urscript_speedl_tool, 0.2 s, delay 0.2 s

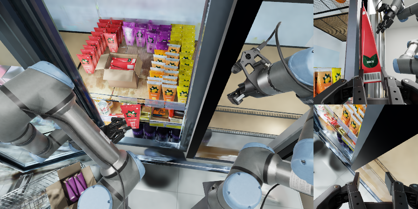R 263 525 408, -12 87 48, 75 -24 61, 48. L -142 784 424, 90 -40 15, 15 -3 -99, 31. Camera 928, -1 83 56, 100 2 0

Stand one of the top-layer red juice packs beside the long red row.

speedl(in_tool([0.000, 0.000, 0.000, 0.00, 0.00, 0.00]), a=5) # right
rq_move(114) # right
speedl(in_tool([0.000, 0.000, 0.000, 0.00, 0.00, 0.00]), a=5) # left
rq_move(255) # left
